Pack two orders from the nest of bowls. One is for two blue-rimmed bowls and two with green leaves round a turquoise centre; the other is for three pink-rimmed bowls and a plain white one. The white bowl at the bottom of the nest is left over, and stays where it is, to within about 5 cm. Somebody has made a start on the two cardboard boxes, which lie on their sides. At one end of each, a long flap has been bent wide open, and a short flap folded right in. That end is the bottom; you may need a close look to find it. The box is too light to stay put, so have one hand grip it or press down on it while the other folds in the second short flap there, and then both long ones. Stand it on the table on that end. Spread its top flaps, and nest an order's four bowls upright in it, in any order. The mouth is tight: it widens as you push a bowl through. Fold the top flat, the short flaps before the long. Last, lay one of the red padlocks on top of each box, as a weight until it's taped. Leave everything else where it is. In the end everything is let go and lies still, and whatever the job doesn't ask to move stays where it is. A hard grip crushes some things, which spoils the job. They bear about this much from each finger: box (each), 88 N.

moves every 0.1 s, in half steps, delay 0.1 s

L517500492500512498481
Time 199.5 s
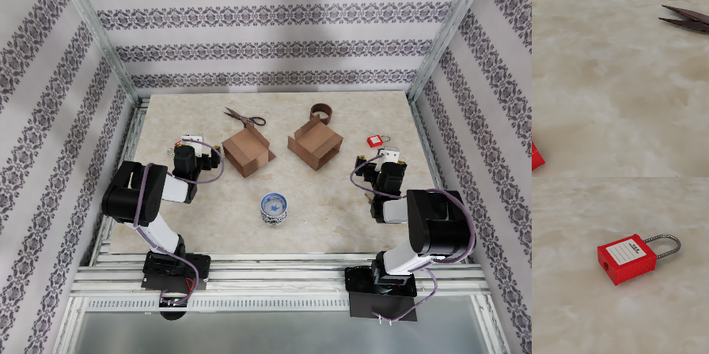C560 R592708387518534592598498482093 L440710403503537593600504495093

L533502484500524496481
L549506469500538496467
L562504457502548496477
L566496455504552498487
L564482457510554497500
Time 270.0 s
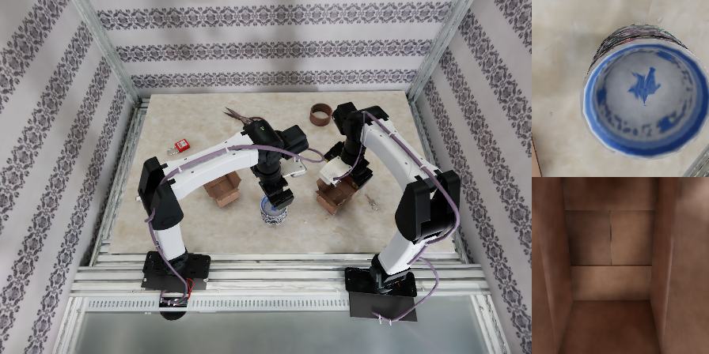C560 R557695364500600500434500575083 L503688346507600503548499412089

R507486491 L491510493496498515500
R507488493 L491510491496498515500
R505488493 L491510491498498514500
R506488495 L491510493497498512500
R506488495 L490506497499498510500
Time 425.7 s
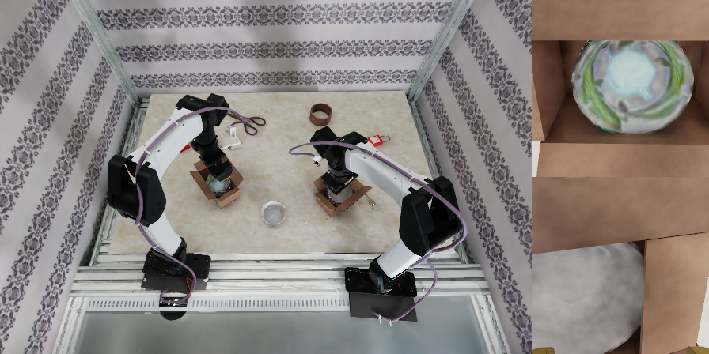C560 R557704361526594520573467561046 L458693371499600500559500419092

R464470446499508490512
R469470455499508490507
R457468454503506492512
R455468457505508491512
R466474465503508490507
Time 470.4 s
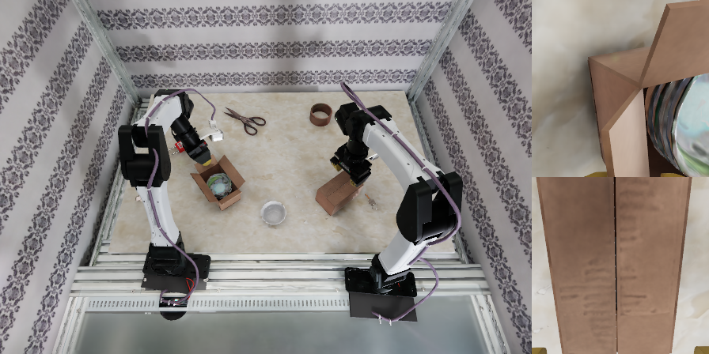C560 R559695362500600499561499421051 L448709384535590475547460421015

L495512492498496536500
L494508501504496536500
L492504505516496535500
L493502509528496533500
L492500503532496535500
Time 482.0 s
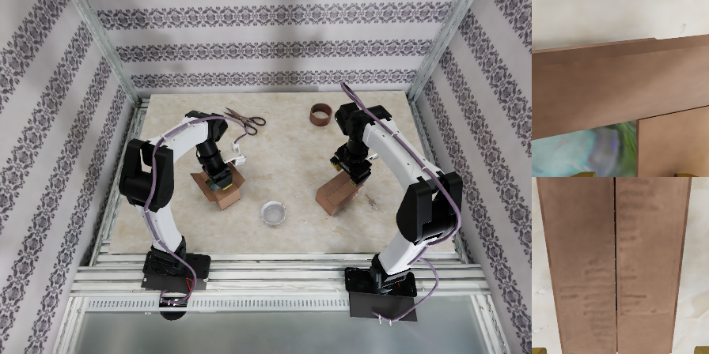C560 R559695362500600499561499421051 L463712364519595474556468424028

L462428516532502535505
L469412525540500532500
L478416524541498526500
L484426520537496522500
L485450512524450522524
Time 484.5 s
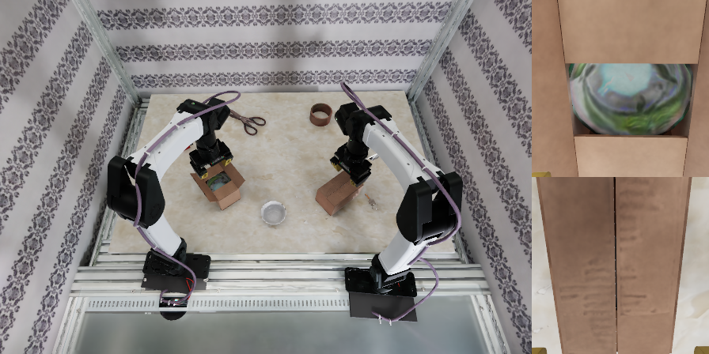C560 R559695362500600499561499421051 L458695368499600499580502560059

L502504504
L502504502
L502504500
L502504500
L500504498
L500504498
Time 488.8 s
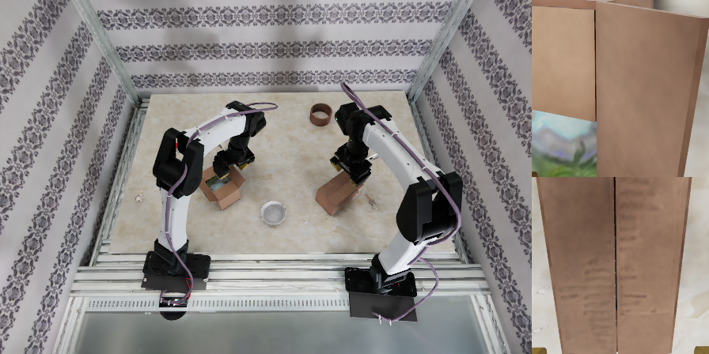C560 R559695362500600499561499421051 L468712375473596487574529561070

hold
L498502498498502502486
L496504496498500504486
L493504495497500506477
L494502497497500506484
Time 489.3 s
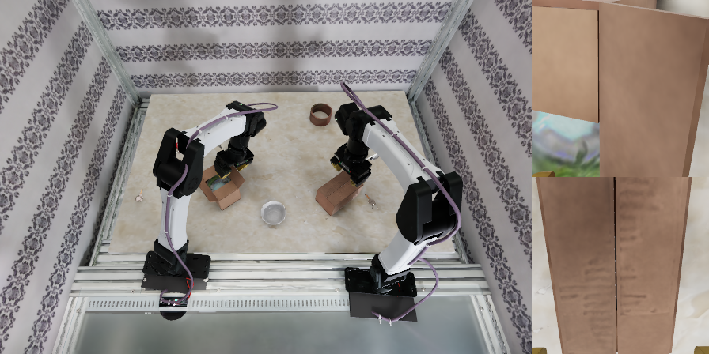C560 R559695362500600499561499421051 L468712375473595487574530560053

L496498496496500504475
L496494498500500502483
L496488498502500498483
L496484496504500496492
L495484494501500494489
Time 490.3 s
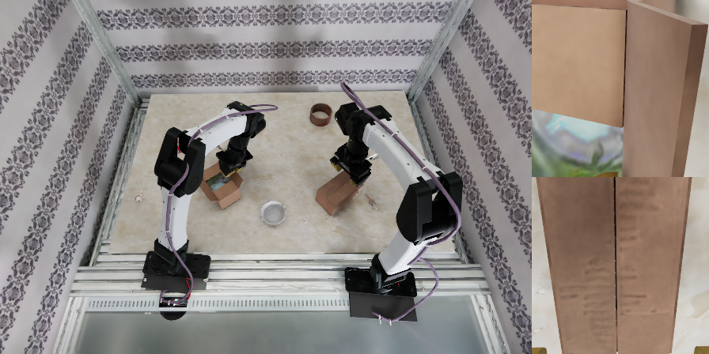C560 R559695362500600499561499421051 L467712374471594483574533559010

L513480513520502460500
L514478517529502453500
L516478516535504452500
L516478516535504452500
L518482518535506452500
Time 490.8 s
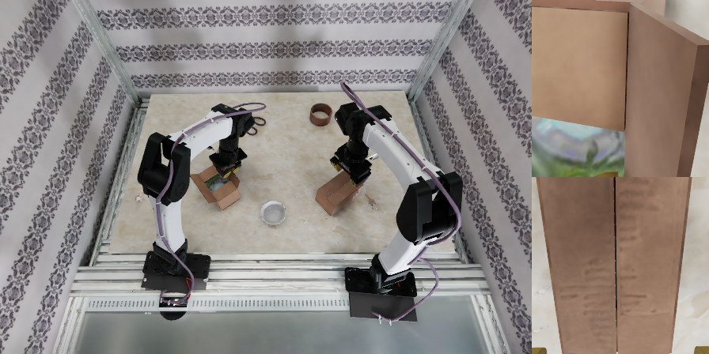C560 R559695362500600499561499421051 L465711373487599491577516561010

L518482518535506452500
L516482516534506456500
L514480515532506458500
L514480517530506461500
L514482517528506463500
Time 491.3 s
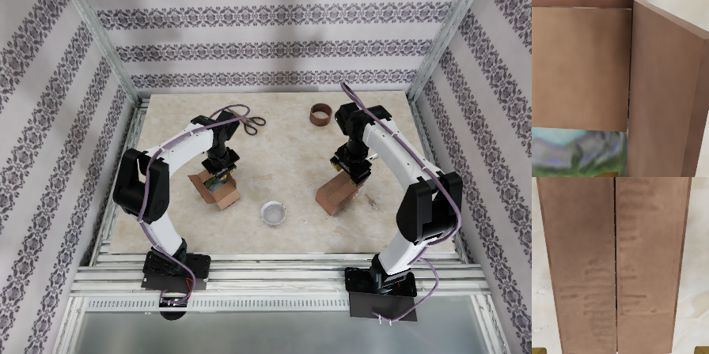C560 R559695362500600499561499421051 L465710372506600505578492562010

L511482513525506469500
L509484509522506476500
L505486506520506478500
L505486506516504482500
L505486506514504484500
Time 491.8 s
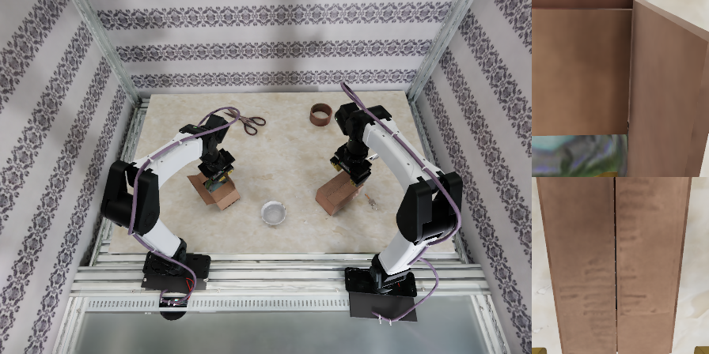C560 R559695362500600499561499421051 L464710372517598513576478561010

L505486508511504489500
L505488508511504489500
L505486508511504489500
L505488508511504489500
L505488508509504491500
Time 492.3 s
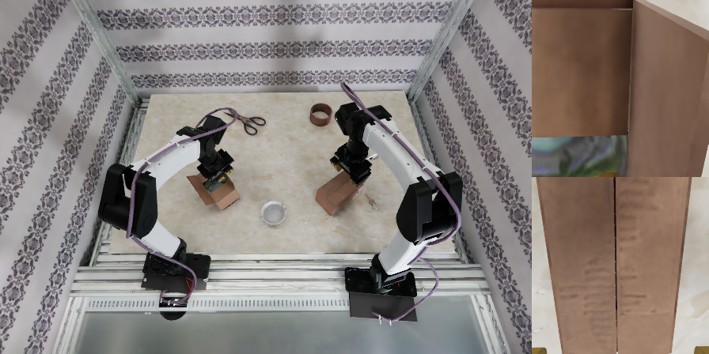C560 R559695362500600499561499421051 L464710372519597515576476561010

L507488509507504493500
L509492507506504495500
L507494507506502495500
L505494508
L505496506
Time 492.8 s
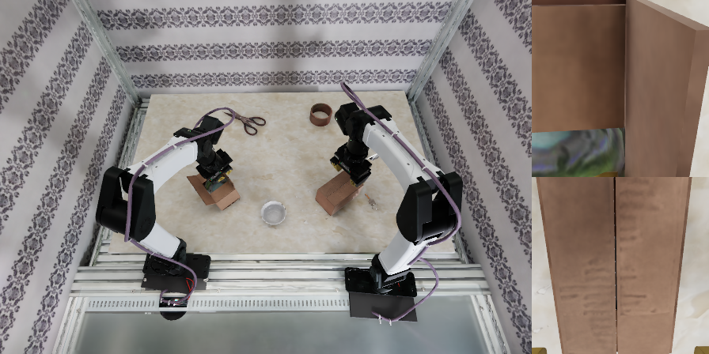C560 R559695362500600499561499421051 L464709372522596516576472559010

L503498506
hold
hold
hold
hold
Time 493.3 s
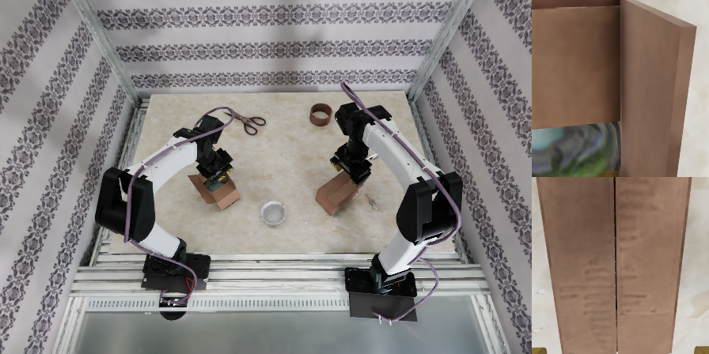C560 R559695362500600499561499421051 L465709372523596518576471558010

hold
hold
L493498493498500502512
L486496485496500502512
L484488486496500502512
L482480484498500502506
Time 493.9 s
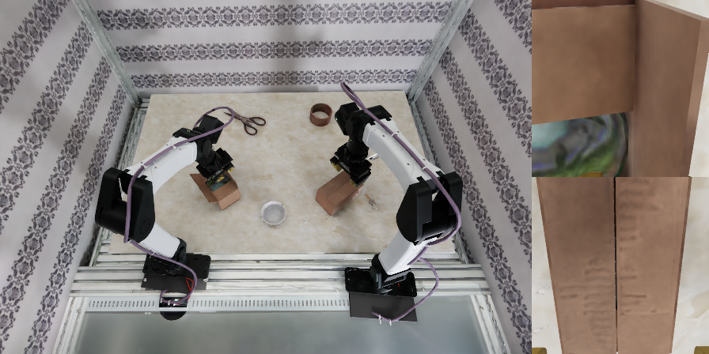C560 R559695362500600499561499421051 L465708373523595518576470558022

L480490480500502500500
L476500480502502500500
L473524477
L475542476
L484546482
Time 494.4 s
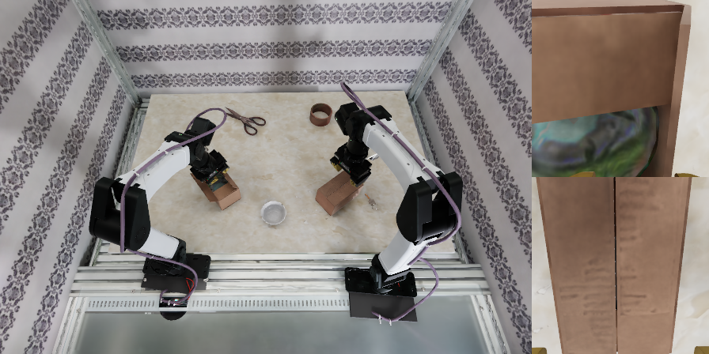C560 R559695362500600499561499421051 L460708370523595520575469559027

L489540489
L492528485496504500500
L489534473487502505500
L484492462483502506508
L477452452481502506508
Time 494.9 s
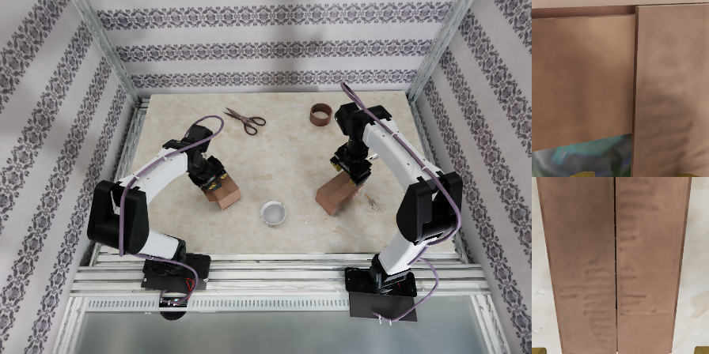C560 R559695362500600499561499421051 L459712368525595520575468558029

L464434446484502504522
L456424448494502499518
L452432449501504494527
L452442451501506492518
L471464471509508489510
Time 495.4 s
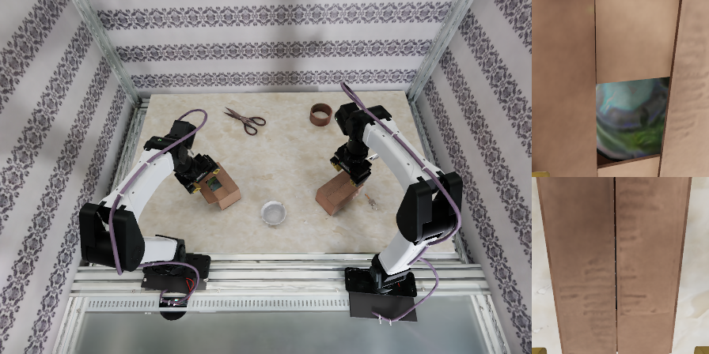C560 R559695362500600499561499421051 L451701362525595521573467560065

L487484489515508486500
L503518494511510489500
L508542495505508491500
L510546501501508494500
L509536507504504496500
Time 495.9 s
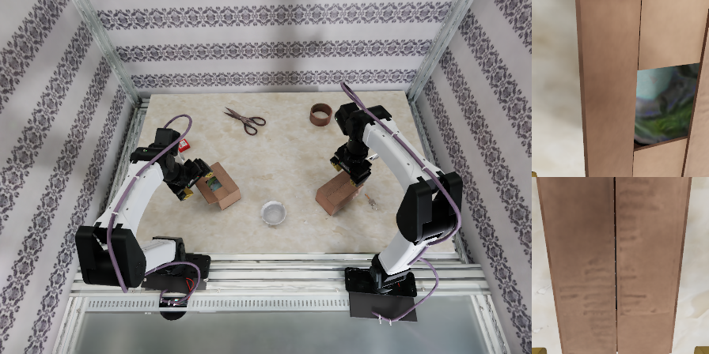C560 R559695362500600499561499421051 L447702359530592524572461557070

L507526511506504495500
L507524509504502496500
L507522507
L507520507
L505522506
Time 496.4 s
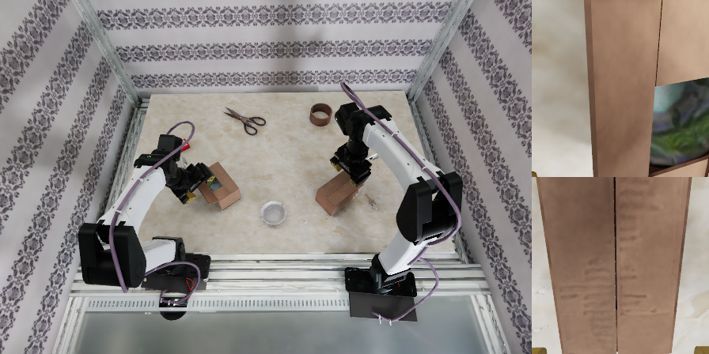C560 R559695362500600499561499421051 L448707359532591525572459556070

L504522504
L506520503
L506514503
L504508504
L504508502
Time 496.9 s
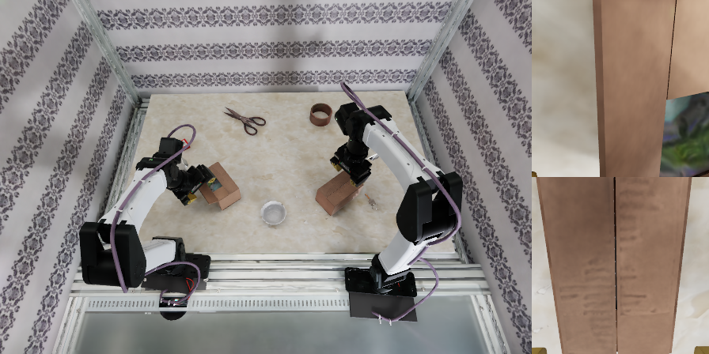C560 R559695362500600499561499421051 L448709359532591527572458556070

L504508500
L504508500
L504506500
hold
hold
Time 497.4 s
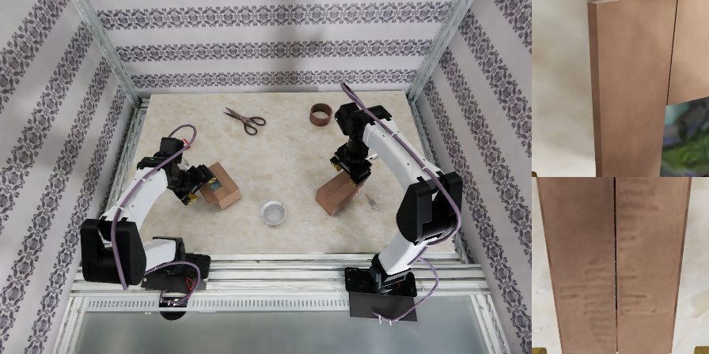C560 R559695362500600499561499421051 L448710360533591526572458556070

hold
hold
L502502504502500498486
L507504507506500495486
L507506505505500493476
L507502505505500493483
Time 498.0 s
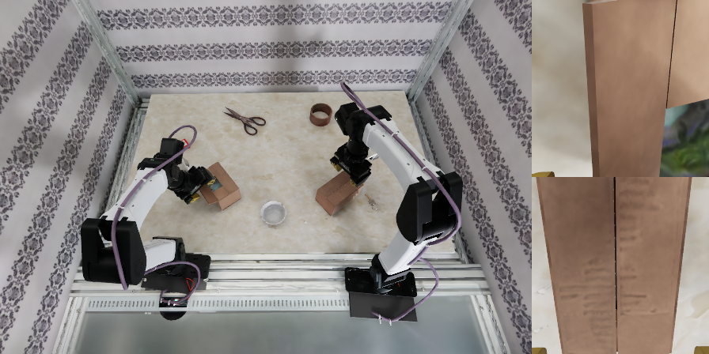C560 R559695362500600499561499421051 L449711360534590526571457555053

L505498506504500498475
L503494506502500500484
L502492504498498504484
L500488504497498506491
L498488504493496513489
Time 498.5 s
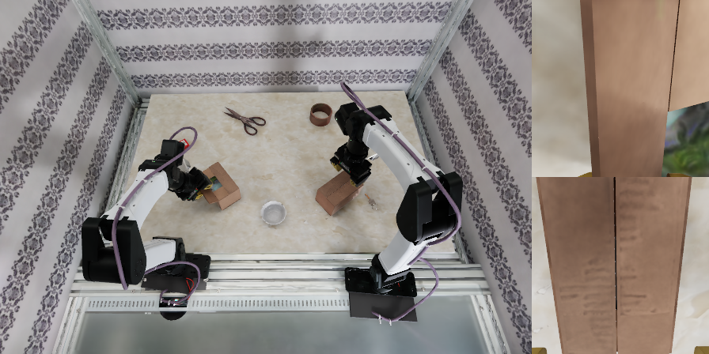C560 R559695362500600499561499421051 L450712360536590526571456555019

L492488505490496519493
L488486501485494526500
L484488498479494530500
L483488496476494535500
L483488494474494539500
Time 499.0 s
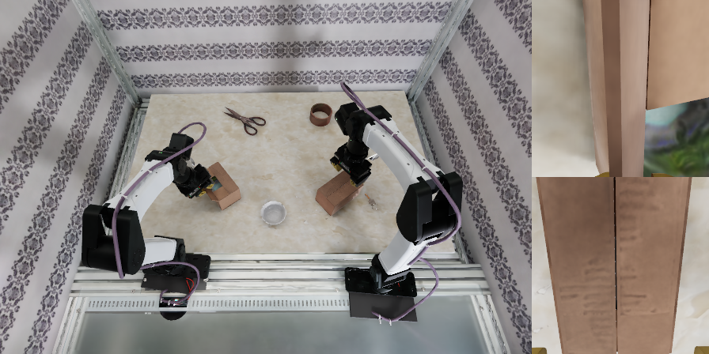C560 R559695362500600499561499421051 L451711361528594519576467556010

L483486494474494541500
L485484496474494541500
L485484496474494541500
L483486496476494541500
L483486496476494541500
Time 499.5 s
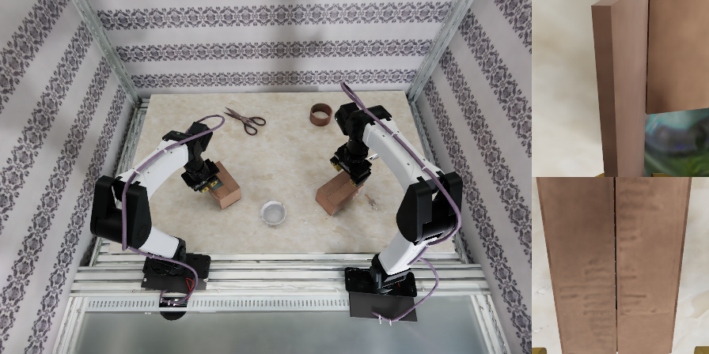C560 R559695362500600499561499421051 L452710361508600503581492559010

L483486496476494541500
L486484498478494539500
L486482498480496536500
L488482497482496534500
L486484498483498532500
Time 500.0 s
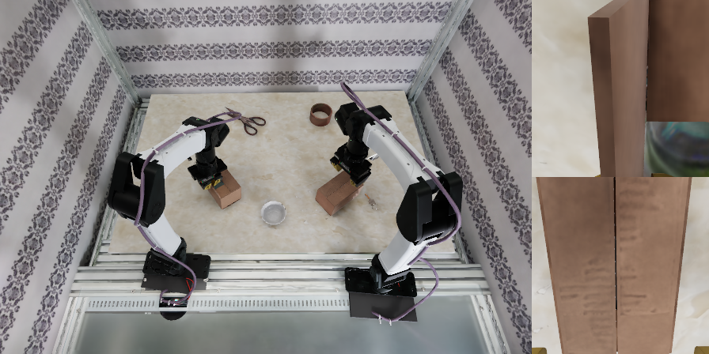C560 R559695362500600499561499421051 L453710362490599488580515558010

L488486499487496528500
L492488503489496525500
L494488505492498521500
L492488505496498517500
L492490505499498512500
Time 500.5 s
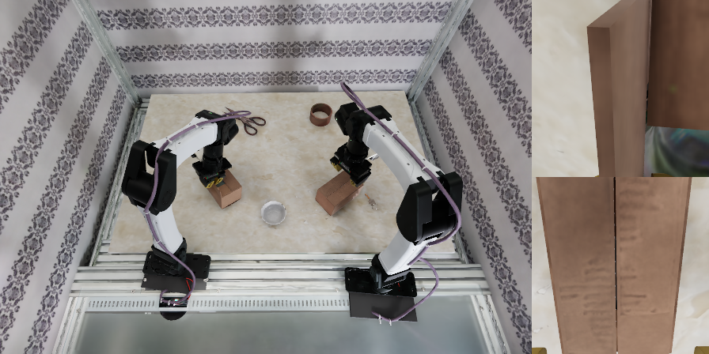C560 R559695362500600499561499421051 L453709362480596480577528557010

L492490505501498512500
L492490505501500510500
L492490505501500510500
L492490505501500510500
L492490503501500510500
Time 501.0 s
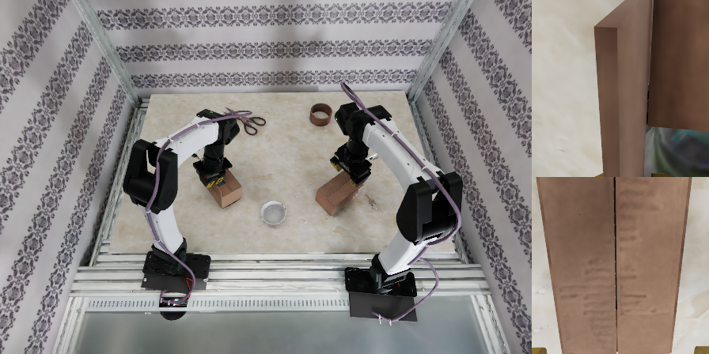C560 R559695362500600499561499421051 L453709363479596480577529557010

L490492501501500508500
L490494497499500506500
L491496495
L493498493
L495498492
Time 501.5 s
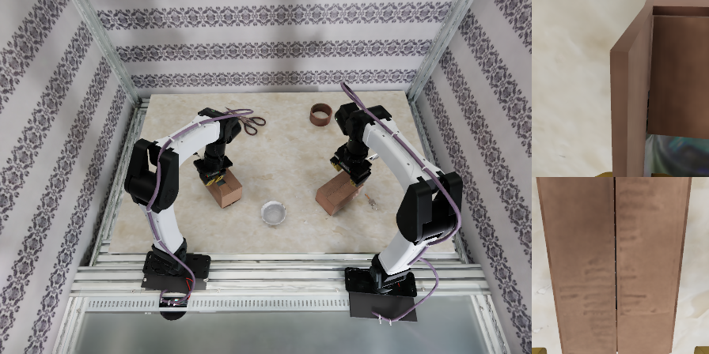C560 R559695362500600499561499421051 L453708364476595482576531558010

L495498492
L497498492
L497498494
L500500496
hold
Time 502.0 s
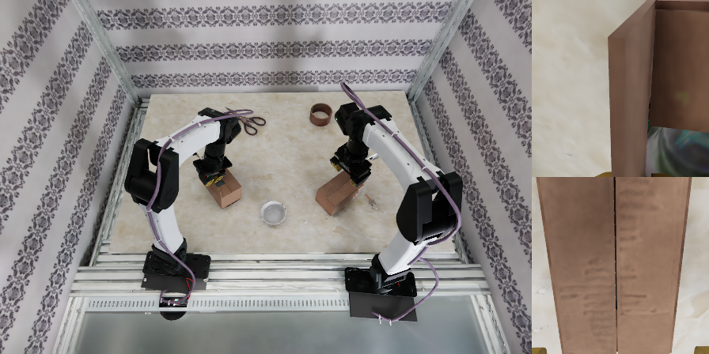C560 R559695362500600499561499421051 L452708363475595480575532557010

hold
hold
hold
hold
L506498501500500500513
L510494503498500500513
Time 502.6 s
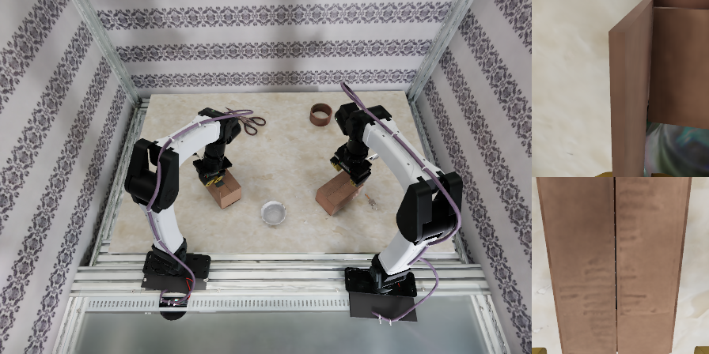C560 R559695362500600499561499421051 L452708363475595480575532557012

L513486507500500500512
L517480508504498498505
L533494523506498495516
L548512537505498493513
L544518532503498494507
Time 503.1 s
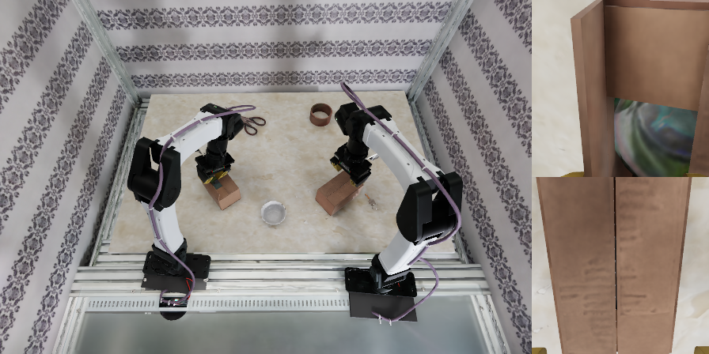C560 R559695362500600499561499421051 L455706366475595482576531558036

L539524526512498481500
L537522524525498467500
L537520526535498454500
L539520528543500447500
L537520528540500443500
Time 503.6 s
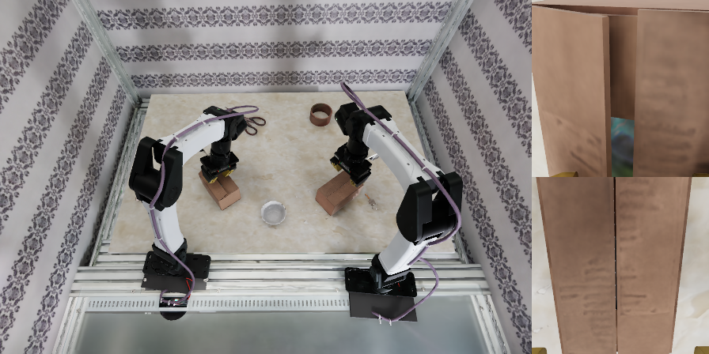C560 R559695362500600499561499421051 L458709369482598489577521560039

L537520528538504446500
L531522523528506459500
L526524517517506472500
L518524502504506483500
L511526487497506488500
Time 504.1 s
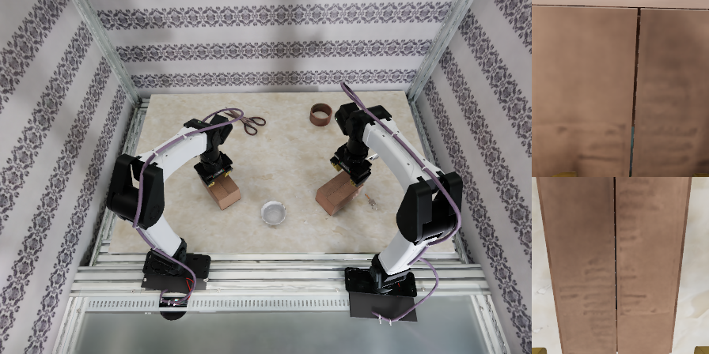C560 R559695362500600499561499421051 L458711368499600502578499563040

L506484479488504497512
L503440474480504504512
L502410486486504503507
L500392504500504500500
L500428496
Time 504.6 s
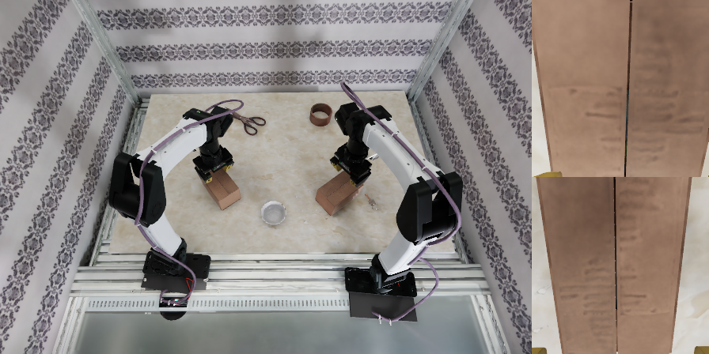C560 R559695362500600499561499421051 L459701369499600499578502562051

L497464488
L497488486
L499492494
L502492502
L502492504504502498500
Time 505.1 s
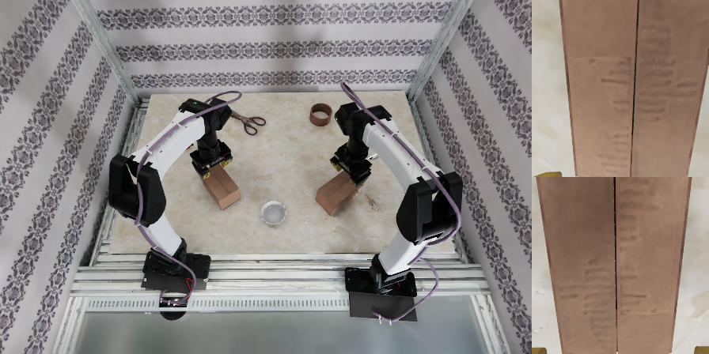C560 R559695362500600499561499421051 L458696368498600497579504562051

L502492504
L502492504
L502494504
L502494504
L502494504
L502494504
L502496504
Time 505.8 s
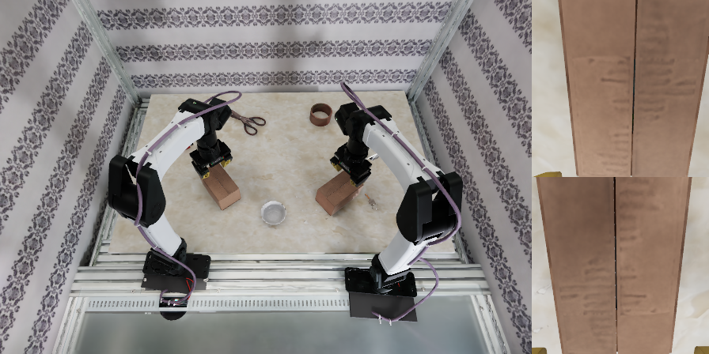C560 R559695362500600499561499421051 L458695368498600498579503561051

hold
hold
hold
R515506525504504498508 L493504513502510498505
R530512551508508495508 L487508526504520498505
R527510549508508495500 L486508524504518498500
